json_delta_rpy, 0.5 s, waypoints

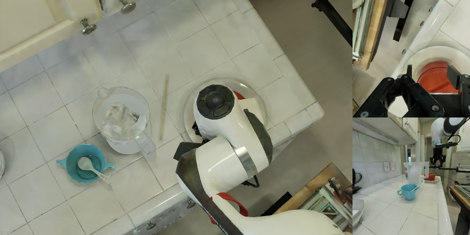R 316 -76 152, -12 -6 -99, 93 34 -13, 59. Camera 193 181 1492, 18 -16 -97, -67 -74 0

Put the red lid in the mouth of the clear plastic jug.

{"arm": {"position": {"x": 40.6, "y": -53.3, "z": -7.1}, "rotation": {"roll": 2.8, "pitch": -5.5, "yaw": -42.1}, "grip": 0.55}}
